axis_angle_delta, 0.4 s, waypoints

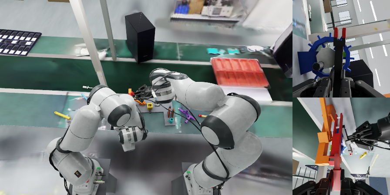R 464 87 258, 20 80 -57, -98 20 -6, 16. L 461 212 103, 94 33 5, 2 -23 97, 16. Camera -132 6 1185, 53 0 -85, 4 -100 2

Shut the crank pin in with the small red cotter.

right position: 0.0 -0.2 0.1; rotation: -0.65 -0.28 0.71 0.5; gripper: 0.0
left position: 0.0 0.0 0.0; gripper: 0.0
